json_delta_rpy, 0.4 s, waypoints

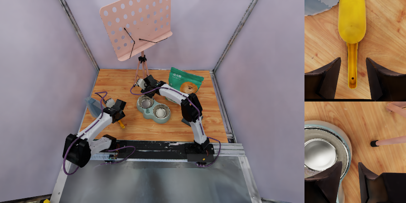R 405 53 90, 44 41 -80, 86 -44 25, 31. L 206 288 64, 46 35 -82, 60 -80 0, 49. Camera -177 9 941, 51 2 -86, 2 -100 -1

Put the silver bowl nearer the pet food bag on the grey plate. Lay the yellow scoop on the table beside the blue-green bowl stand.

{"right": {"position": {"x": -0.2, "y": 3.0, "z": -17.0}, "rotation": {"roll": 0.1, "pitch": -0.2, "yaw": 0.0}, "grip": 0.35}, "left": {"position": {"x": 4.1, "y": 3.5, "z": -31.4}, "rotation": {"roll": -0.1, "pitch": 0.2, "yaw": -0.3}, "grip": 0.57}}
